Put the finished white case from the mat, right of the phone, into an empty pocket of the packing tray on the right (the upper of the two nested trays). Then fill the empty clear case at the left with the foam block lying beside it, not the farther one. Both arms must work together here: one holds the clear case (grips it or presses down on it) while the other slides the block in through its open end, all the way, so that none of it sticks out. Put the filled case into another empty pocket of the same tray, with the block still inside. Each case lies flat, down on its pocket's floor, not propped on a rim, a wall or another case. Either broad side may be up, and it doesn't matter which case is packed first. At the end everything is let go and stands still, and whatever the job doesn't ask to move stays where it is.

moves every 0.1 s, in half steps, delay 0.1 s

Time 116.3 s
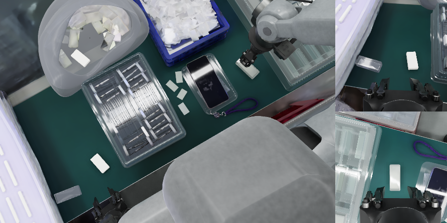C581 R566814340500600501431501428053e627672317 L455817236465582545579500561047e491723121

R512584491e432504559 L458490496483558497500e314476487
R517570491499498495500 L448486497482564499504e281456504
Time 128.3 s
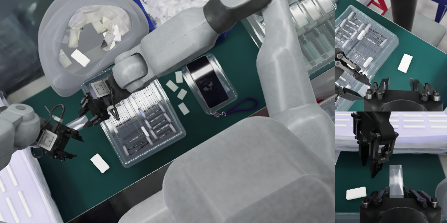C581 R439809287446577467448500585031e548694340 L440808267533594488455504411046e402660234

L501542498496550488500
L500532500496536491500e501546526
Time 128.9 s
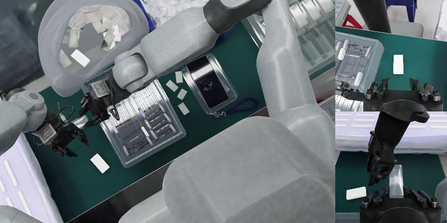C581 R439809287446577467448500585031e548694340 L440816266533590473427506432046e403670242

hold
hold
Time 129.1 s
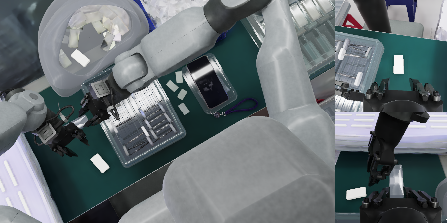C581 R439809287446577467448500585031e548694340 L440816266533590473427506432046e403671242

hold
L511522490
L522542483
L533558473
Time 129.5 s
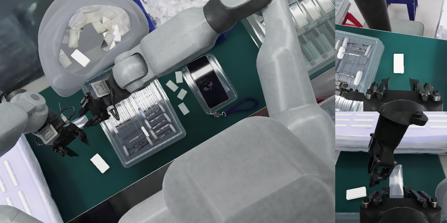C581 R439809287446577467448500585031e548694340 L441818265533591474428506431046e403672243

L533562476
L525548482
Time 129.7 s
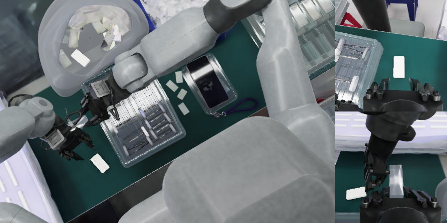C581 R439809287446577467448500585031e548694340 L444824263533591474428506431046e403677244

L514532488e497532501
L508524495e497524498
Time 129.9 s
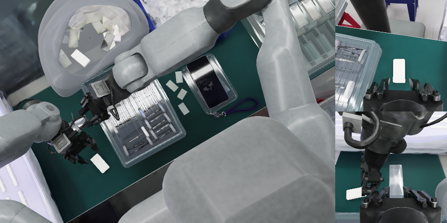C581 R439809287446577467448500585031e548694340 L446829261533590473427506432046e403681246

L509524493
L507514497501500498471
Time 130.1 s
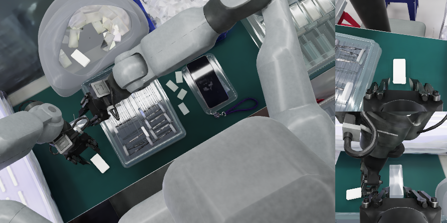C581 R439809287446577467448500585031e548694340 L447831260533590473427506431046e402683245

L503504499501500498471
L500500500500500500479
